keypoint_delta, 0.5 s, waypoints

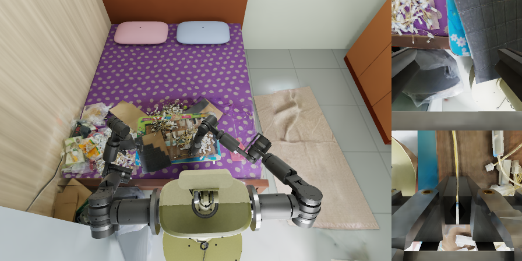R -51 1262 551, -23 97 4, -14 -7 99, 2. L -402 1189 516, 2 100 -5, 100 -2 5, 78. Camera 1299, -1 87 50, 100 1 0

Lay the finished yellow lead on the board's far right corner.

R500471500500501506501501497 L500500500500500500500500500
